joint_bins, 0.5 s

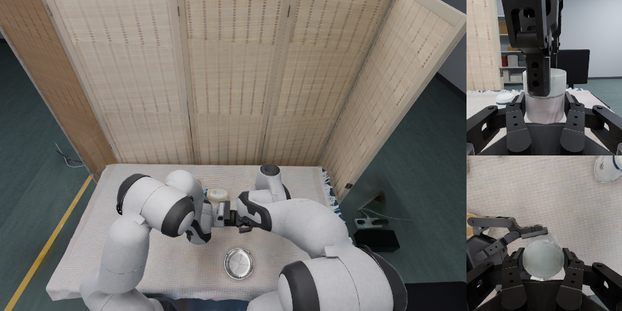R joints 16 -18 -8 -156 -5 137 -22, 381 -199 192, -1 -1 -100, -20 -98 1, 47. L joints -34 29 6 -136 -119 95 121, 381 -194 155, 0 -100 0, -100 0 -1, 45. Camera -125 -69 1141, 67 0 -74, 3 -100 3

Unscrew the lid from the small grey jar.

128 123 128 131 128 119 128 23 128 128 128 128 128 128 128 16
